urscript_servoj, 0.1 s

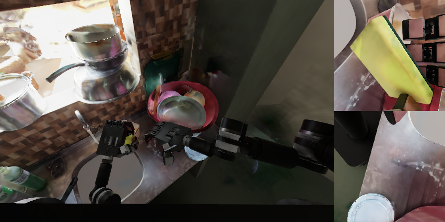R joints -45 83 16 -98 9 43 40, 422 13 187, -37 76 -54, 83 0 -56, 112, tips -37 85 167, 54 203 221, 53 231 197, 52 250 165. L joints 84 90 120 78 142 -35 31, 531 191 191, 45 -89 -7, -89 -45 8, 20, tips -19 -100 155, -33 -123 142, -41 -137 114, -40 -154 87. Torso joints 121. Base. Camera 113 -1 862, 66 1 -75, 1 -100 -1
servoj([-0.7839, 1.4429, 0.2861, -1.7021, 0.1553, 0.7450, 0.6947]) # right
rq_move(10) # right
set_thumb([-0.037, 0.085, 0.167]) # right
set_index([0.054, 0.203, 0.221]) # right
set_middle([0.053, 0.231, 0.197]) # right
set_ring([0.052, 0.250, 0.165]) # right
servoj([1.4637, 1.5702, 2.0903, 1.3649, 2.4813, -0.6115, 0.5481]) # left
rq_move(213) # left
set_thumb([-0.019, -0.100, 0.155]) # left
set_index([-0.033, -0.123, 0.142]) # left
set_middle([-0.041, -0.137, 0.114]) # left
set_ring([-0.040, -0.154, 0.087]) # left
set_torso([0.121])
set_base([0.000, 0.000, 0.0000])

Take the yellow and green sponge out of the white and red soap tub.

servoj([-0.7876, 1.4360, 0.2855, -1.7165, 0.1515, 0.7514, 0.6974]) # right
rq_move(11) # right
set_thumb([-0.036, 0.085, 0.167]) # right
set_index([0.054, 0.202, 0.220]) # right
set_ring([0.053, 0.250, 0.165]) # right
servoj([1.4786, 1.5827, 2.0845, 1.3711, 2.4808, -0.6154, 0.5577]) # left
rq_move(215) # left
set_index([-0.033, -0.123, 0.143]) # left
set_ring([-0.040, -0.153, 0.086]) # left
set_base([0.000, 0.000, -0.0004])
